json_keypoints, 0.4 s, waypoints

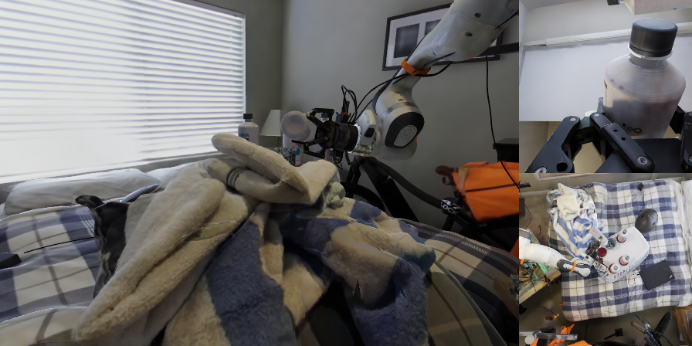R 588 -340 412, 90 39 17, 11 16 -98, 66. Camera 439 432 479, 30 -92 -24, -95 -31 1
{"arm": {"points": [479.3, -386.7, 391.6, 582.9, -346.8, 454.0, 592.7, -332.8, 370.2]}}

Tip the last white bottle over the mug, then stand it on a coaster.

{"arm": {"points": [535.5, -380.0, 393.4, 642.0, -346.4, 443.0, 645.9, -328.4, 401.6]}}
